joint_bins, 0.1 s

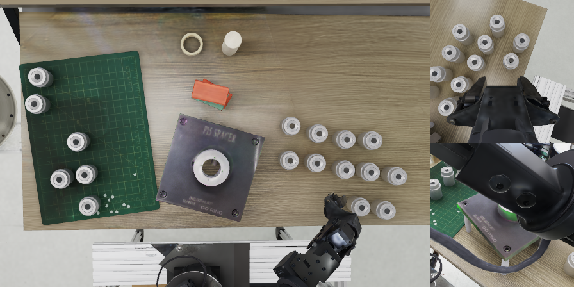R joints -57 -9 43 -9 27 20, 150 -251 101, 17 -47 -86, -94 -34 0, 44. Camera 311 2 866, -5 -5 -100, -1 -100 5

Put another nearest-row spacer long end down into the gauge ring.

125 132 127 130 124 124 220
